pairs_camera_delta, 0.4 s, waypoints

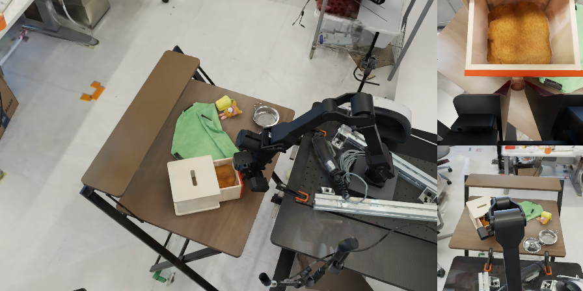R 83 106 1410, -42 57 71, -21 -82 53, 19. Camera 1297, 0 -54 -84

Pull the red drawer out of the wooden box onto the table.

position x=+59 y=-12 z=+7 rotation rx=+0.0 ry=-0.6 rz=+0.1 grip=-9
